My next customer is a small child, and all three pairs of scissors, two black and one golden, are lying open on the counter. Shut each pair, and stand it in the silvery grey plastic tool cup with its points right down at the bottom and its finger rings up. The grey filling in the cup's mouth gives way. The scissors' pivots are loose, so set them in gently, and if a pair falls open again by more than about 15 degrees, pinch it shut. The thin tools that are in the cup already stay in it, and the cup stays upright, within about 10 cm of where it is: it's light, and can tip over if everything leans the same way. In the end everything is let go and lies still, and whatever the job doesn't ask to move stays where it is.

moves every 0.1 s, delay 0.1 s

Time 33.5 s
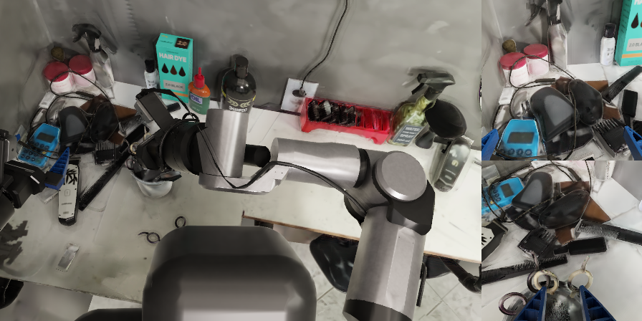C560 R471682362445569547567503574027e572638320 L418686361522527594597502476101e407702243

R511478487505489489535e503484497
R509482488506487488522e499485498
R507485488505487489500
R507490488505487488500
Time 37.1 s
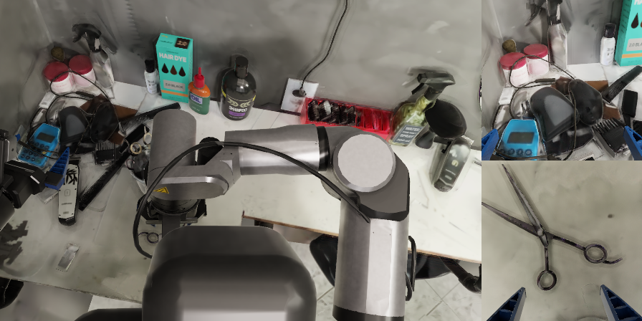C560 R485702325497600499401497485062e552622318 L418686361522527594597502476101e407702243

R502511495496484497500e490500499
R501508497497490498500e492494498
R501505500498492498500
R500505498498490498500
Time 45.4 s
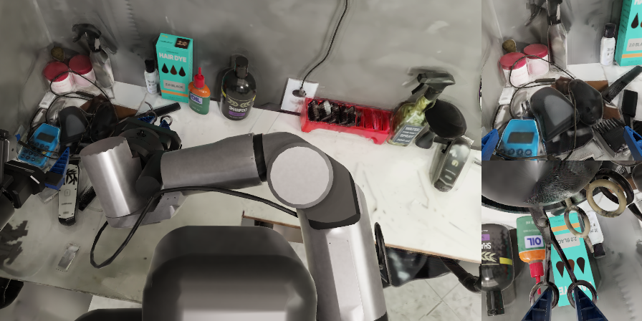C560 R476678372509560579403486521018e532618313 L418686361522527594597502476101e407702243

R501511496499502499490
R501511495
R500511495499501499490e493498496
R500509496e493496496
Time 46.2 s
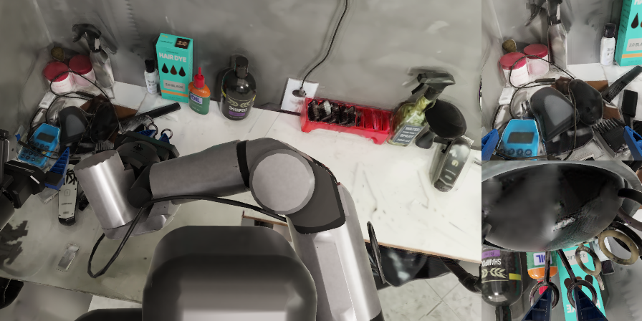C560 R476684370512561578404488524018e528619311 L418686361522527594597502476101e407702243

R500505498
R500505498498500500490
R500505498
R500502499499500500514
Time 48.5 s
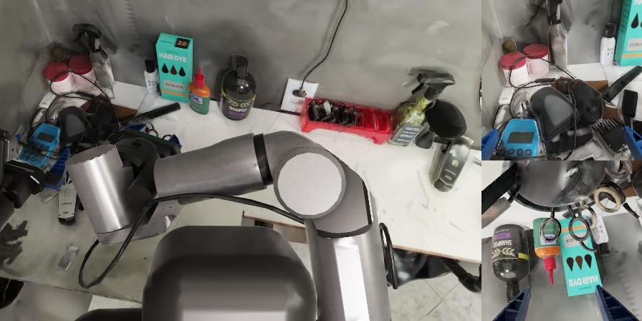C560 R478670362511564576404488524055e532609308 L418686361522527594597502476101e407702243

hold
hold
hold
hold
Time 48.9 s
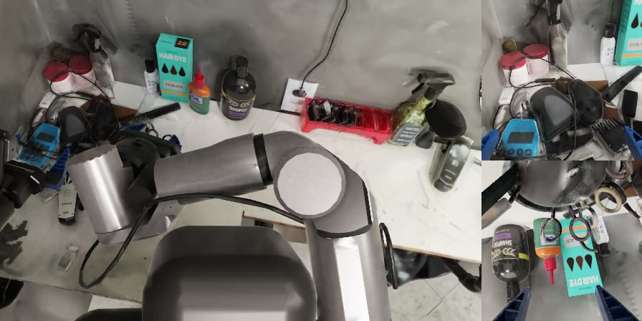C560 R478671362511563576404488524055e532609308 L418686361522527594597502476101e407702243

hold
hold
hold
hold
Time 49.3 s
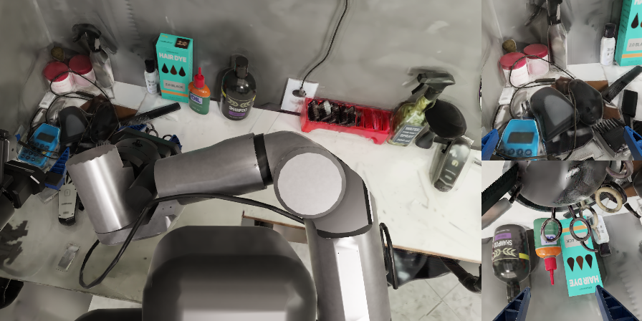C560 R478671362511563576404488524055e532609308 L418686361522527594597502476101e407702243

hold
hold
hold
hold
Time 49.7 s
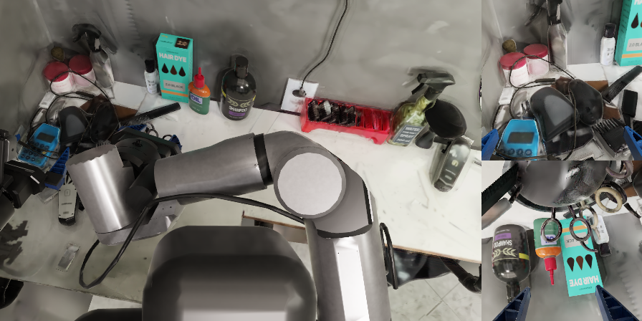C560 R478671362511564576404488524055e532609308 L418686361522527594597502476101e407702243

done
